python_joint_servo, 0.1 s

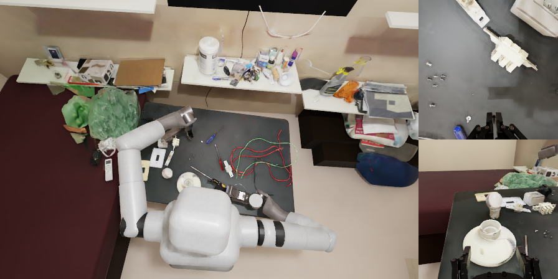R joints -8 67 -53 -120 23 -20 15, 194 -15 100, 22 95 -21, 97 -23 0, 70. L joints -94 15 119 -61 103 -64 28, 497 117 68, 0 1 -100, 80 60 1, 4. Camera 25 -13 1238, 36 1 -93, 6 -100 2
right.servo_j([-0.146, 1.161, -0.927, -2.087, 0.399, -0.350, 0.259])
right.gripper.move(0.070)
left.servo_j([-1.636, 0.259, 2.083, -1.065, 1.795, -1.112, 0.490])
left.gripper.move(0.004)

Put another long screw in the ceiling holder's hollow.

left.servo_j([-1.700, 0.294, 2.140, -1.198, 1.607, -1.090, 0.338])
left.gripper.move(0.000)
